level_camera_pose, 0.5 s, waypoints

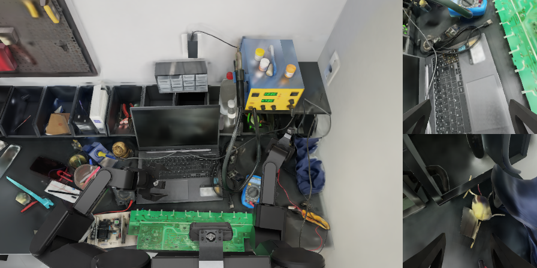R 343 1103 555, 36 71 60, 85 1 -53, 47. L -131 1007 357, 73 67 15, -16 38 -91, 84. Camera 1180, 0 87 49, 100 0 0
R586776389536571560585501447047 L467752339573567515484538409084

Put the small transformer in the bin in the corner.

R587790392536571561586501448047 L467752339573567515484538409085
